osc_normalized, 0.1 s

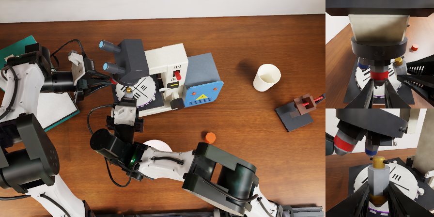R 348 124 148, 98 -11 -15, -12 -99 -6, 24. L 389 184 196, 19 -91 -37, -98 -21 1, 16. Camera 24 44 888, 37 -3 -93, -4 -100 1

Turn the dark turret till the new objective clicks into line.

[0.000, 0.000, 0.000, 0.000, 0.000, 0.000, 0.70, 0.000, 0.000, 0.000, 0.000, 0.000, 0.000, 0.70]
